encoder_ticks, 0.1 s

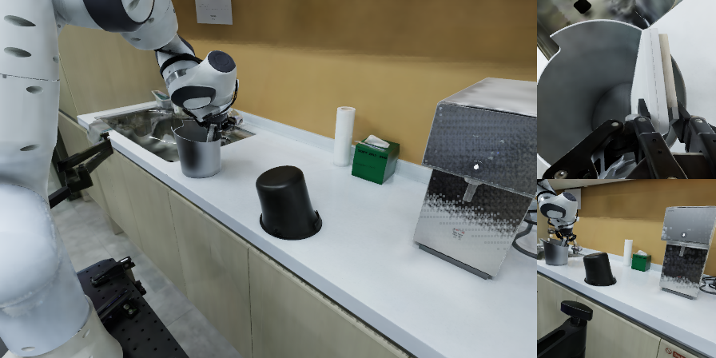R joints -4 18 37 -119 51 162 115, 588 378 161, 26 61 -75, 76 -60 -23, 26. Camera 25 -468 520, 61 63 -48, 71 -70 0
2000,2251,2465,695,2630,3889,3355,26

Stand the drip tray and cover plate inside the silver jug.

2000,2251,2466,695,2630,3889,3355,5
